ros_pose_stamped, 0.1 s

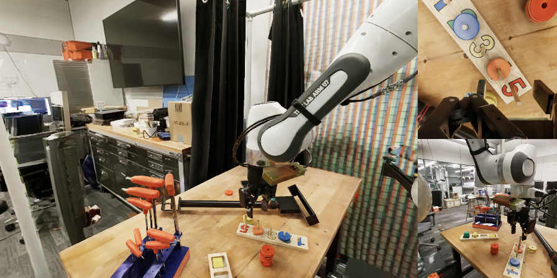R 436 -52 89, 0 2 -100, 24 97 2, 55. Camera 135 456 475, 69 -68 -24, -71 -70 -3
pose: {position: {x: 0.4360, y: -0.0524, z: 0.0889}, orientation: {x: -0.121, y: -0.993, z: -0.008, w: 0.001}}
gripper: {position: 0.0547}

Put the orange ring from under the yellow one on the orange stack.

pose: {position: {x: 0.4339, y: -0.0580, z: 0.0897}, orientation: {x: -0.103, y: -0.995, z: -0.002, w: 0.000}}
gripper: {position: 0.0548}
